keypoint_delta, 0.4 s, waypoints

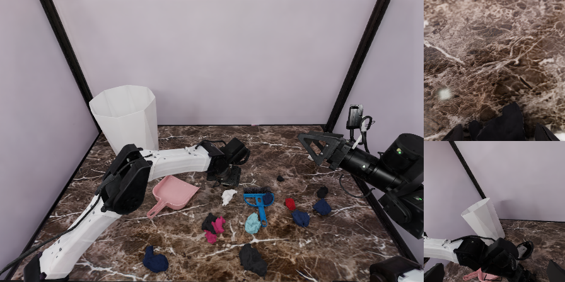R 233 346 417, -72 -9 69, 58 47 67, 95. L 44 660 551, 14 86 48, 96 -1 -26, 65. Camera 676, -1 65 76, 100 1 0

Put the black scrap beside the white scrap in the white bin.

R500500500 L499509499479501504521499495
